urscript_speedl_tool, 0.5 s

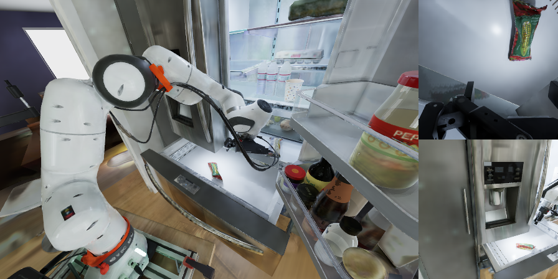R 90 524 639, -29 89 37, -96 -28 -8, 88. Camera 535, -6 56 83, 99 10 0

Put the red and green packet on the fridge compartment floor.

speedl(in_tool([0.016, 0.058, 0.095, -0.18, -0.13, -0.18]), a=5)
rq_move(0)
